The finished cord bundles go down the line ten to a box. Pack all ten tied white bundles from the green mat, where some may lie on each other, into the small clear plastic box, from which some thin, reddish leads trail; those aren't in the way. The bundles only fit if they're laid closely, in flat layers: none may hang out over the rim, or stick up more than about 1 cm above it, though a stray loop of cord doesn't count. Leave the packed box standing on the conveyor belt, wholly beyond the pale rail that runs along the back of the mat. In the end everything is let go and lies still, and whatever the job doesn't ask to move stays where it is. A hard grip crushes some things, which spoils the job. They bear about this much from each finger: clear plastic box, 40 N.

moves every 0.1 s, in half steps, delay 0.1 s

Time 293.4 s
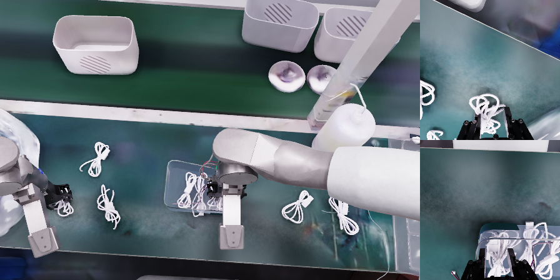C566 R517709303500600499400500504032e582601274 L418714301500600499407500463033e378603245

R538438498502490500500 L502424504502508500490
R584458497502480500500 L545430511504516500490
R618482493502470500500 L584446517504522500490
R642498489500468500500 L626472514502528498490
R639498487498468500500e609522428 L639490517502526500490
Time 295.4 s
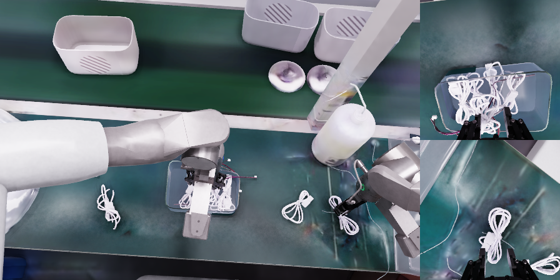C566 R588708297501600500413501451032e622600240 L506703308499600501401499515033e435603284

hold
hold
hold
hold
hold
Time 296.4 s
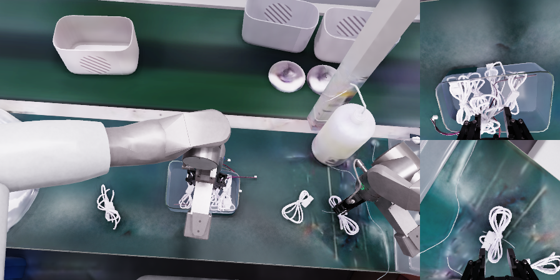C566 R588709297500600501413501451032e622600241 L506704308500600500401499515033e436603284

R502508498498502500500 L502508500500498498490e508488501
R502508498 L502508502e510486501
R502508498 L496506504
R500508498 L498506502
R500508498 L500508502
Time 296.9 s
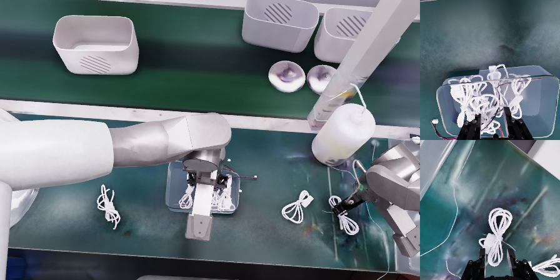C566 R588710297500600500412500452032e622601241 L507705308500600500401500514033e437602284

R500508498 L500508500
R502508500 L500508500
R502508500 L500508500
R502508498 L500510500
R500508496 L500510500
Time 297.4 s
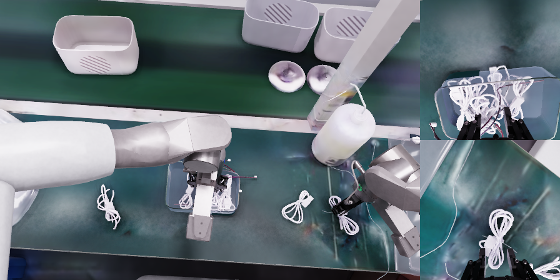C566 R588712297500600500412500452032e621601242 L507707308500600500401500514033e438603284

R500508498 L500508500
R500508500 L502506500
R502508500 L504504502
R502508498 L506504501
R500508498 L506506501
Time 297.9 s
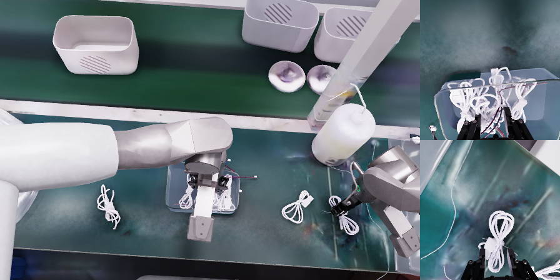C566 R588713297500600500412500452032e621602243 L508709308500600500401500514033e439604285

R500508498 L506504499
R500508498 L506504499
R500508498 L508504499
R500508498 L508504499
R502508498 L508502499
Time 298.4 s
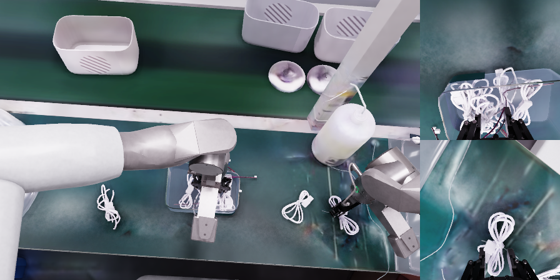C566 R588715297500600500412500452032e621602243 L510710308500600500401500514033e440605285

R502508498 L506502501
R502506500500502500495 L508502501
R502502500500500500495 L508502499
L508502497
L508502499
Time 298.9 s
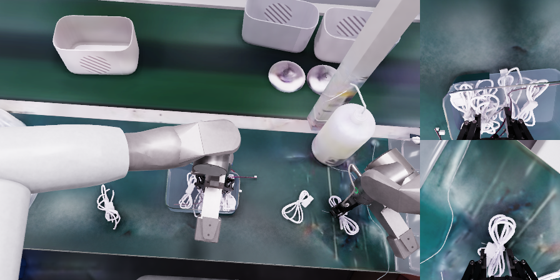C566 R588716297500600500412500452028e621603243 L511710308500600500401500514033e442606285

L508502499
R500500500500500500493 L504502500500502500514
R500500500500500500493 L502500500500500500508
R500500500500500500486
R500500500500500500486
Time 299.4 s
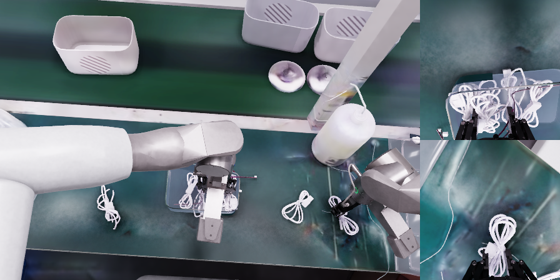C566 R588716297500600500412500452022e621603243 L512711308500600500401500514041e443606285

R500500500500500500487
R500500500500500500488
R500500500500500500493
R500500500500500500493
R500500500500500500493
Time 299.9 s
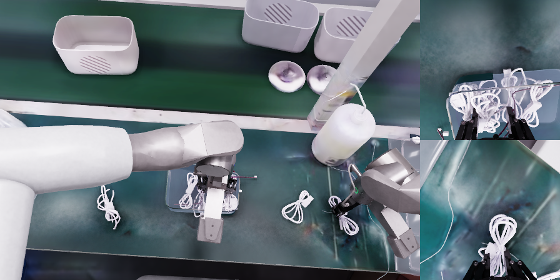C566 R588716297500600500412500452019e621602243 L512711308500600500401500514040e442606285

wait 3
R500490500 L500486500
R500478500 L500474500
R500448500500506502490 L482454500500498500513
R498424502500512502490 L464440498500494500513
R459430514502520500490 L421458495502482500509
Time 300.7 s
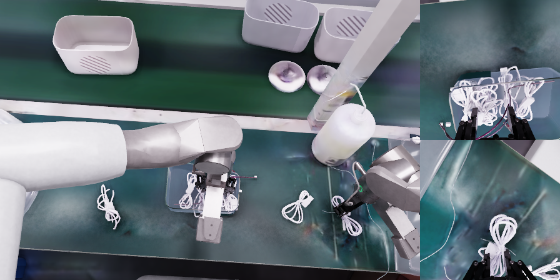C566 R589707296500600498410499456019e620600243 L509703307500600499401500512051e436602284

R418446523504524500490 L388482486502472500500
R378472523502524500490 L363498479500470502500
R364490529502524500490 L363500477498470500500
R360500525500522498490 L363500477500470500500
R362502525500524498490 L363502477500468500500
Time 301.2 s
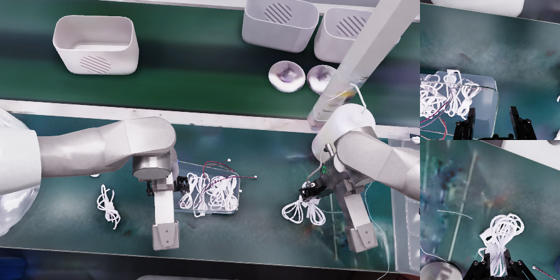C566 R560700302499600500402499480019e610596254 L478701303500600501401500486052e411597276

R360502525500524498490e414516576 L369504476500468500500
R360502525500524498490e411530568 L369506478500470500500
R352504524498526500490 L393520479498482500500
R354504524500526500490 L414534483498490500500
R370504522502518500490 L446532488
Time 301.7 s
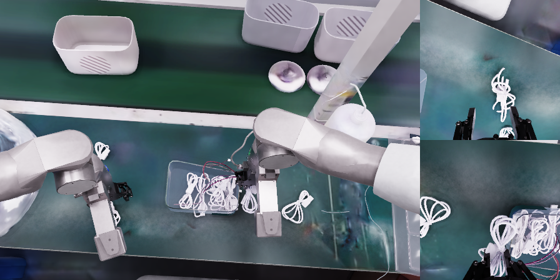C566 R525701309500600500400500506019e588599271 L450705299499600501406499467052e390597261

R385506516500512500490 L464526488e477522476
R409506514 L485512496e486520485
R425506512 L496506496
R451506509
R464504506
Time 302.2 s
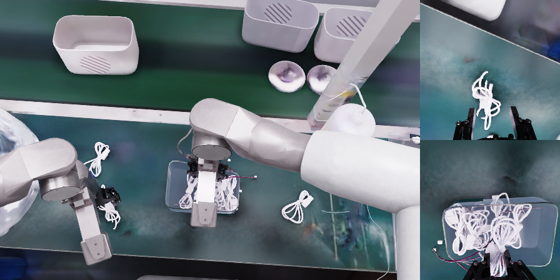C566 R504702312500600500401500511019e570603277 L445708297499600500406499466052e387600257

R484502502
R494500499
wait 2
R498504498500498500490 L500502500
R498506498500496500490 L500506500
R496508498 L500508500502502498500
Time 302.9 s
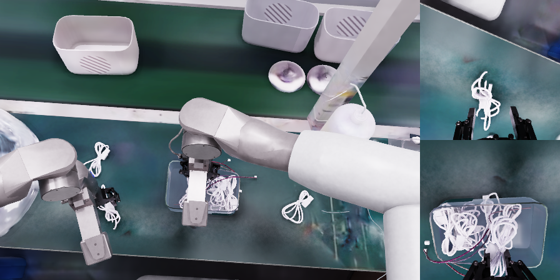C566 R502703312500600500400500510019e566604277 L445708297499600500406499466052e386600257

R496508498500496500490 L500510498
R498508498500494500490 L499510494
R498508500 L500510496
R500508500e492494501 L500508498
R498508500e492494501 L500510498
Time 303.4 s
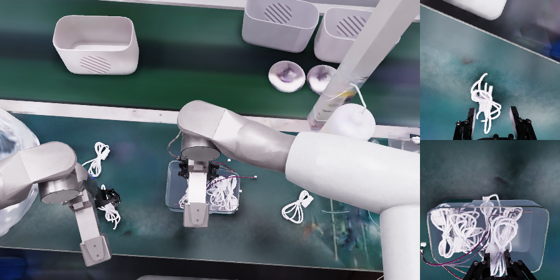C566 R501705312500600500400500507019e566605277 L445710297500600501406500467052e386601257

R500508502 L500510498
R498506500 L500510498
R500508500 L500510500
R500508500 L500510500
R500510500 L500510498e498512498
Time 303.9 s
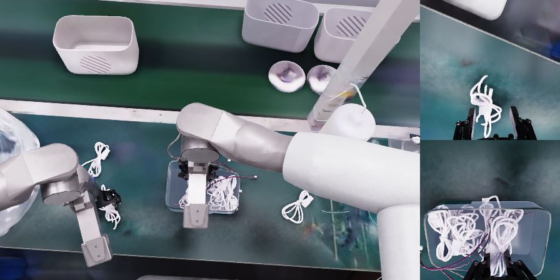C566 R501706312500600500400500507019e565605277 L445712297500600501406500467052e387602258

R500510500 L500510498e498514498
R500508500 L500508498
R500508500 L500508500
R500508500 L500508500
R502508500 L500508500
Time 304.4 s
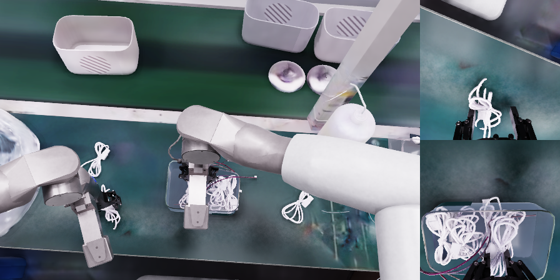C566 R501708312500600500400500507019e564606277 L445714297500600501406500467052e387604258

R502508502 L500510500
R502508502 L500510500
R504508500 L500506498500500500493
R506506499 L500502498500500500493
R506506499 L500502498500500500489
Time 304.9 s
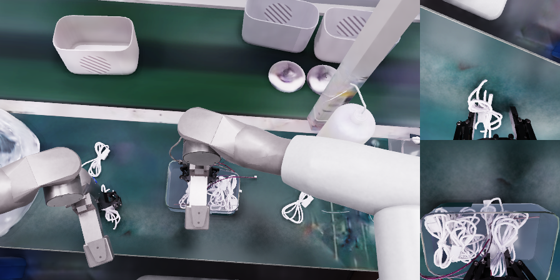C566 R502710312500600500400500507019e565607277 L445716297500600501406501467047e387604258

R508508499 L500502498500500500492
R506506497 L500502498500500500495
R504504500500500500514 L500500498500500500486
R500502500500500500508 L500500500500500500486
R500502500500500500505 L500500500500500500486
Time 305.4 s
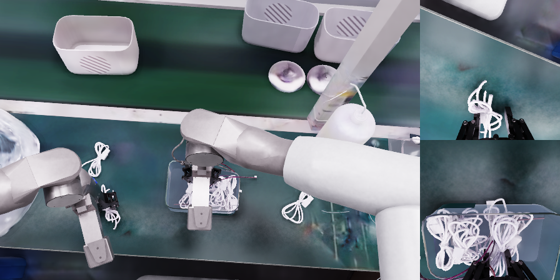C566 R503711312500600500400500507027e565607277 L445716297500600501406501467033e387604258

L500500500500500500486
L500500500500500500486
L500500500500500500486
L500500500500500500493
L500500500500500500493
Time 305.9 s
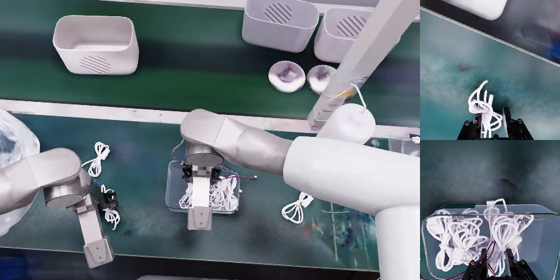C566 R503711312500600500400500507027e565607277 L445716297500600501406501467031e387604258

L500500500500500500493
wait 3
R500484500 L500488500
R500468500 L500476500
R526448497500510500520 L500446502500508500490
R549438493500518500520 L502422504500516500490
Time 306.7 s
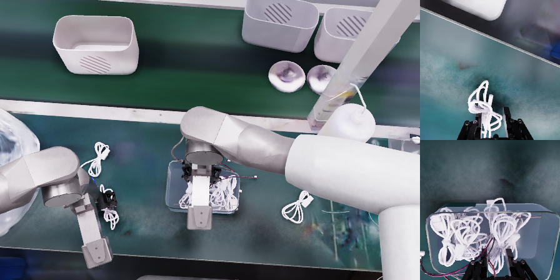C566 R504706311500600500400500509033e570604276 L445711296500600500405500469031e388602259

R597458485500534500513 L546428519502528500490
R630484478500546502500 L586446531502538500490
R652500471500550500500 L623472537500544500490
R650500470500550500500 L635492542502544500490
R647500468498552500500 L643502539500544500490
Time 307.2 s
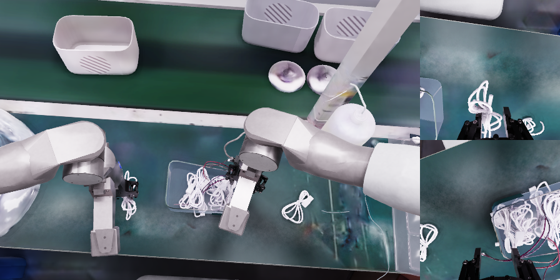C566 R535701306500600501411500546046e594599267 L466700303500600500400500500031e399598268

R647500468498552500500 L637504537500540500490
R624518472500536500500 L610508530500526500490
R600534479500522502500e564524439 L581512521500512500490
R565534483498510500500e536524462 L550510513
R539528486 L533506508
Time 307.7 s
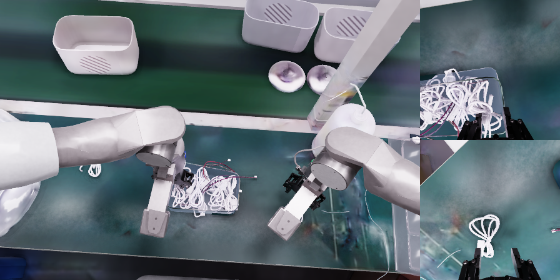C566 R563706301500600500427500568046e613600253 L490702309499600500402499519031e421601281

R513514495 L517504504
R508506497 L506500499
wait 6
R500502500 L502502500
R498506502 L502506500
R498508502 L502508498500498500490
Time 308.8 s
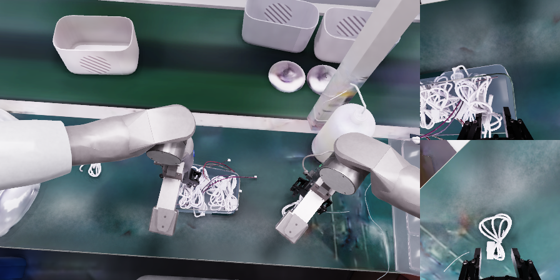C566 R565709300500600500427500569046e615601252 L492703310500600500402500519031e424602282

R496508500 L504508498
R496508500 L504508498
R498508500 L502508498
R498508500 L500510500e506492501
R498508500502500500500 L500510500e506492501
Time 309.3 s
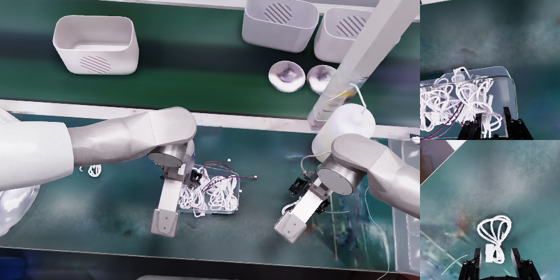C566 R564710300500600500427500569046e614602252 L492705309500600499402500519031e424602282

R498510500 L498508502
R498508498 L500508502
R500508498 L500508502
R500508500 L500510500
R500510500 L500510500
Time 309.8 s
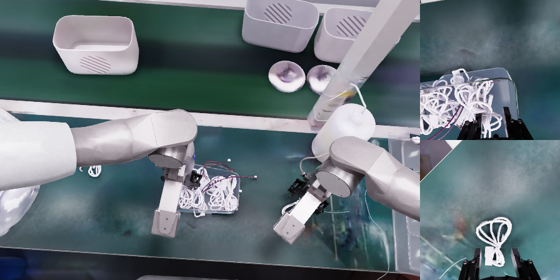C566 R564712301500600501427499569046e614603253 L492706309500600500402500519031e425602282

R498510500 L500510500
R498508500 L500510500
R498508500 L502510500
R500508500 L502510500
R500510498 L502510500
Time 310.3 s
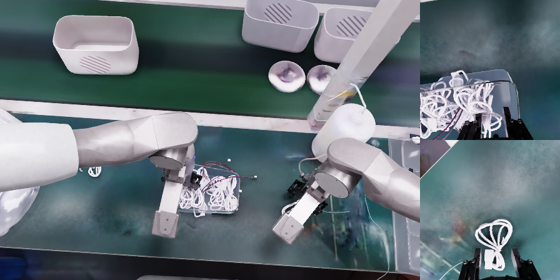C566 R564714301500600500427499569046e613604253 L493708309500600500402500519031e426603283

R500510500 L502510500
R498508500 L502508500
R498504500500500500493 L502508500
R498502500500500500493 L504510502
R500500500500500500487 L504510500
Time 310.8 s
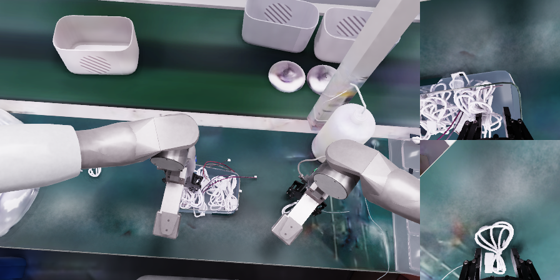C566 R564716301500600500427499569040e613604254 L493709309500600500402500519031e426604283

R498500500500500500491 L504510500
R498500500500500500486 L502508500502500500514
R498500500500500500486 L502504500502500500508
R500500500500500500486
R500500500500500500486
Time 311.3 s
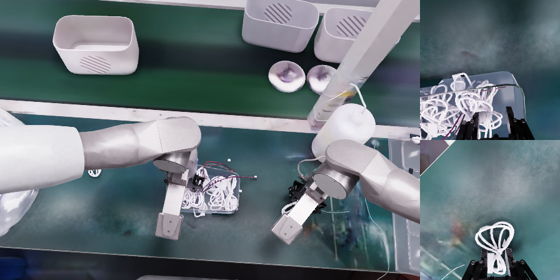C566 R564716301500600500427500569024e613604254 L494710309500600501402500519038e427604283

R500500500500500500486
R500500500500500500487
R500500500500500500493
R500500500500500500493
R500500500500500500493
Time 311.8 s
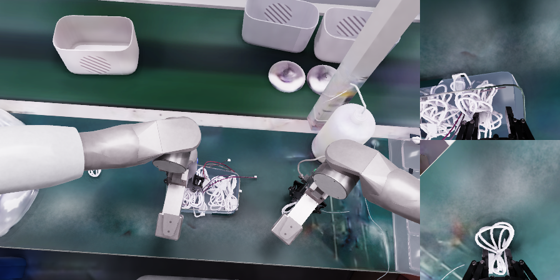C566 R564716301500600500427500569023e613604254 L494710309500600501402500518038e426604283

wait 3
R500490500 L500486500
R500480500 L500470500
R500454500500492500490 L475450513500502498514
R500434502500486500490 L452438523500504498514
R471428509502470500490 L406458542502506500509
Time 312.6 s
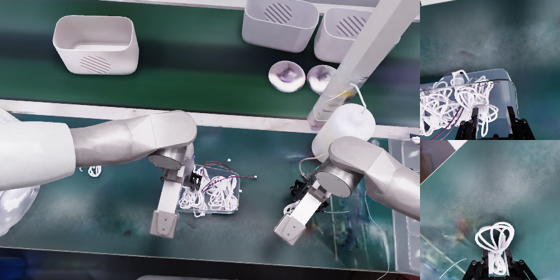C566 R564708300500600500424500565023e612602254 L489703310500600499402500520050e421601281

R443434514502456500490 L377484552502510500500
R399462519502446500490 L355500556500508500500
R376488526502446500490 L357502556498508500500e426522464
R364500523500446500490 L359502556500508500500e436528465
R364502523500448500490e401520567 L363504553500506498500
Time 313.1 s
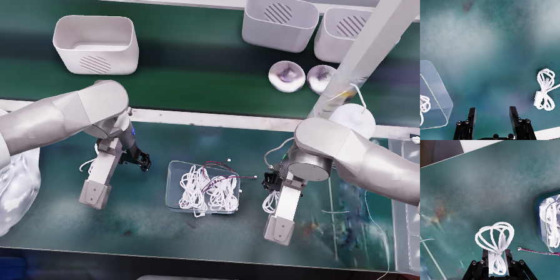C566 R541700304500600500404500526023e600598264 L456701324500600501405500532051e405601274

R371502520500452500490e403522555 L384520543498504500500
R381506517500456500490 L403536535
R409506514500474500490 L442538518
R429506512500492500490 L463530512
R457506509 L487514505e509482507
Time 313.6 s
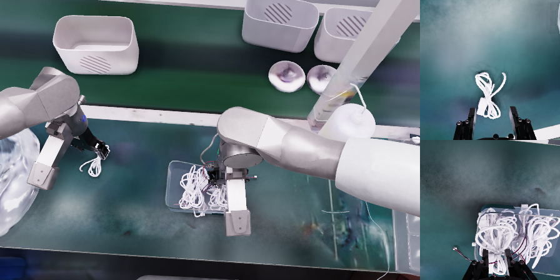C566 R515702309500600500400500498023e580601274 L435708331500600500406500534051e399607270

R472504505 L496504502e511470509
R490502503 L494494505
Re492490501 L496496502
Re496488500
hold
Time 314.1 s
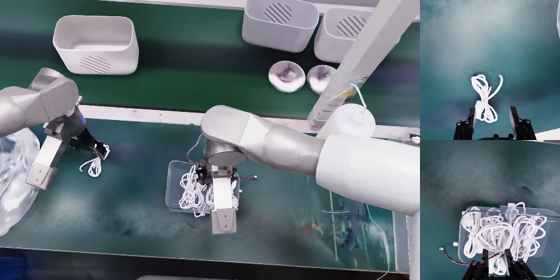C566 R511702309500600500400500498023e576602276 L435709331500600499406500534051e401605271

hold
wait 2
R500500500 L500502502502502500500
R500502498 L502506502
R500504498 L502508502
R500506498 L502510502500502500500e515482510
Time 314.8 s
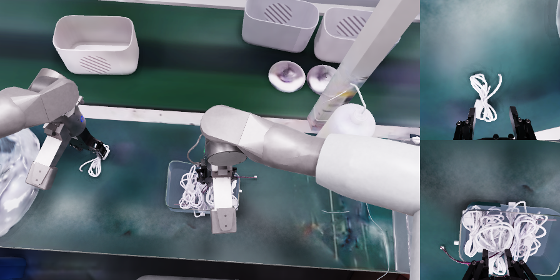C566 R511702309500600500400500498023e575601276 L435709332500600500406500534051e401605271

R500506496 L502508502e517476512
R500504498500498500490e494488501 L496504502
R500504498e494486501 L498506502
R502504500 L502508502
R500504498 L502510500500502500500
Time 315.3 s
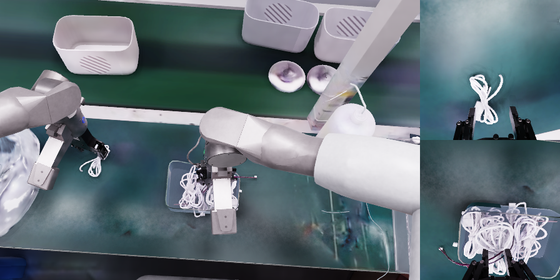C566 R511703309500600500400500497023e574600276 L435711332500600501406500535051e403602273

R500504498 L500510500e511492507
R500504498 L500510500e511492507
R500506498 L498506502
R500506498 L500508502
R500506498 L500510500
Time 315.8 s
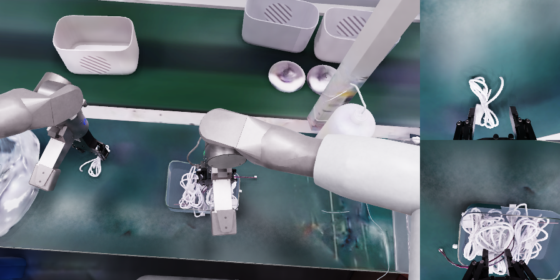C566 R511704309500600500400500497023e574601276 L435713332500600501406500535051e405602274

R500506500 L500510498
R500506500 L500508500
R500506500 L500510500
R500506500 L500510500
R500506500 L500512500
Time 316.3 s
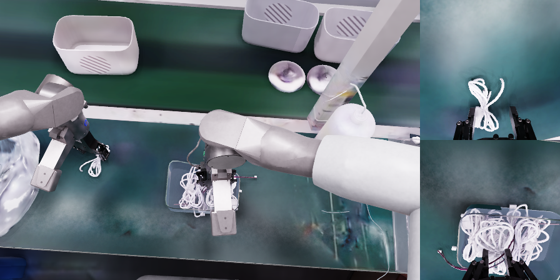C566 R511705309500600500400500497023e574601276 L435714332500600501406500535051e405603274

R500504498 L502508500
R500506498 L500506498500502500493
R500510498 L500504500500502500493
R500508498 L502502498500500500489
R500504500500498502514 L500502498500500500486
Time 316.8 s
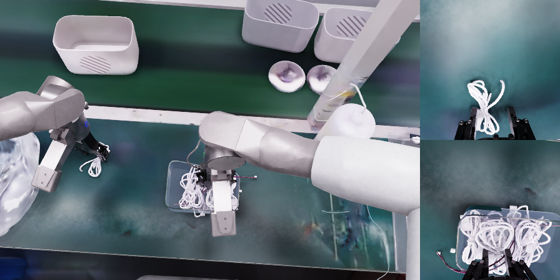C566 R511706309500600500400500497023e574602276 L435715332500600501406500535043e405604274

R500502500500498502508 L500502500500502500486
L500502500500500500486
L500502500500500500486
L500500500500500500486
L500500500500500500486
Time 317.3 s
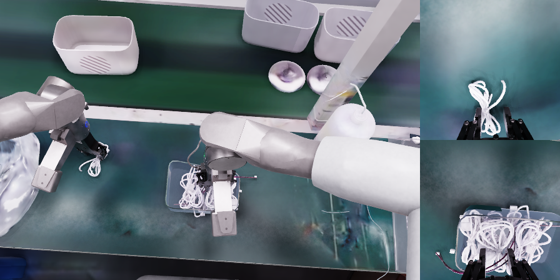C566 R511706309499600500400499496031e574602276 L435716332500600501407500536031e405604274

L500500500500500500493
L500500500500500500493
L500500500500500500493
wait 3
R500484500 L500494500
R502468500 L500486500
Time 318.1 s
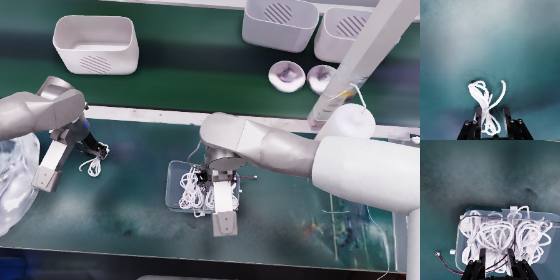C566 R511706308499600500400499496031e576601276 L435716332500600501407500536031e405603274

R514458500498514504500 L500468500
R524456499495526511500 L500452502
R540466498490544519500 L504434502500494500490
R548476495485560526500 L510422501500490500490
R555486492483566530500 L545442491502490500490
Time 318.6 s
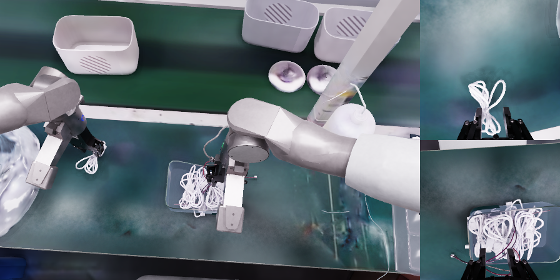C566 R517697307486599494404488526031e589599270 L436704331500600499405500532031e404598273

R555488492483564530500 L578466481502488500490
R557490490483564530500 L601488467500490500490
R557490490483566530500e598538421 L603494467500492500490
R559490488483566528500e591542412 L605500462500492502490e534502518
R557492488481566530500 L605500464500490502490e536510520
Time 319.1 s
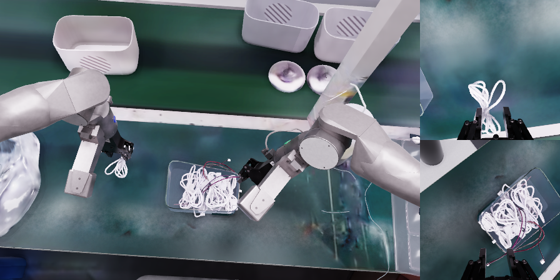C566 R531694305457590497441474576031e612604253 L458700325499600501402499520031e411592276

R557492488483564530500 L615500461500490498490
R561492489483564528500 L613500464500490498490
R559490488481564528500 L607502464500490500490
R559492490483564528500 L603502465500490500490
R561492487483564528500e535516396 L587504470e546522517
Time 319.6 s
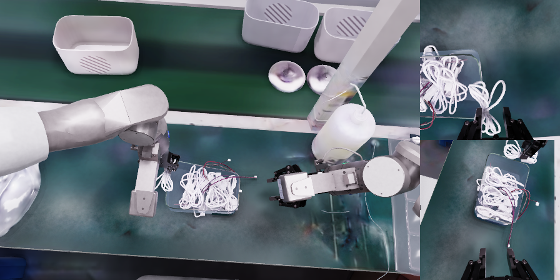C566 R545691303437576516500480598031e626608230 L485700316500600500400500509031e422594281

R561492485481566528500e527510396 L574506476e540524514
R555496486483558526500 L556506482
R549498485484550522500 L547504485
R535498490490536515500 L529504493
R525502491493524511500 L521502494
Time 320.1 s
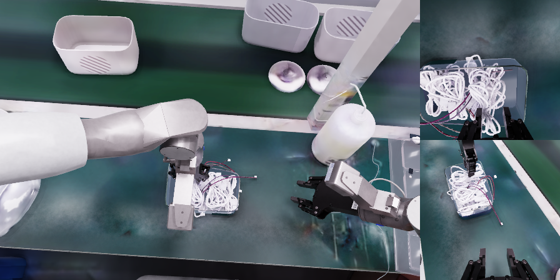C566 R557688301435565538548497588031e631609212 L498702311500600500400500509031e430597283

R511502495496512504500 L510500499
R506502495 L504498500
hold
hold
hold
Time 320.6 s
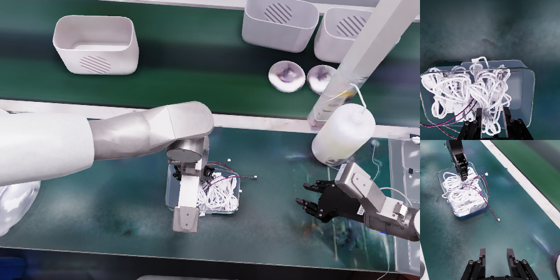C566 R558689300435565540553500585031e631608208 L499702311500600500400500509031e432598284

hold
L502504502
L502510502
L502516502
L500512502
L500512502
L500512500
L500516498
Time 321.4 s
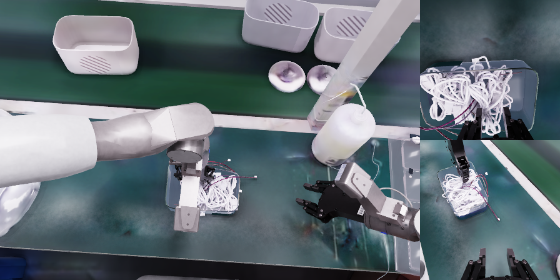C566 R558689300435565540553500585031e631608208 L500705311500600500400500509031e433599284

L500512500
L500506500500500500514
L500502500500500500508
L500502500500500500505
hold
